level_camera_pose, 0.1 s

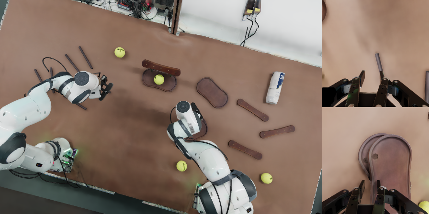R 174 1393 -36, 15 95 -28, 45 -32 -84, 30. L -369 1337 209, 1 100 5, -60 5 -80, 37. Camera 1436, 1 100 6, 100 -1 0
R543848241515595472545468416030 L408834302501600505440505420037

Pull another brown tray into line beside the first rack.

R544848240515595473546469417030 L396835303501600501461501408036
